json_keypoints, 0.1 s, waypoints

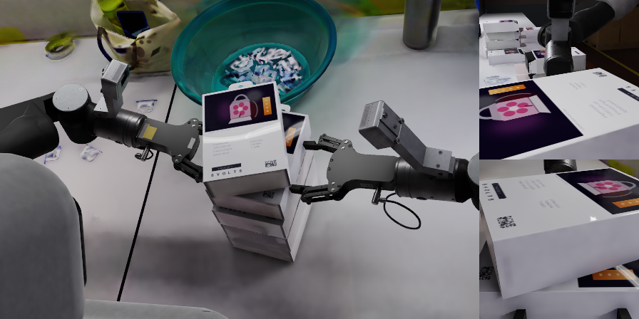R 388 -112 175, 21 95 -22, 98 -22 0, 70. L 416 29 172, -19 -96 -22, -98 19 1, 70. Camera 1 -200 802, 52 25 -82, 13 -97 -21
{"right": {"points": [362.6, -226.6, 201.6, 344.1, -102.5, 175.1, 432.3, -122.2, 175.4]}, "left": {"points": [438.4, 143.5, 198.6, 371.6, 37.2, 172.8, 460.3, 20.0, 172.0]}}

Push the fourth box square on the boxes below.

{"right": {"points": [354.0, -220.5, 201.6, 334.4, -96.3, 176.3, 422.8, -115.2, 176.3]}, "left": {"points": [430.2, 138.2, 201.3, 361.6, 33.0, 175.4, 450.1, 14.2, 175.2]}}
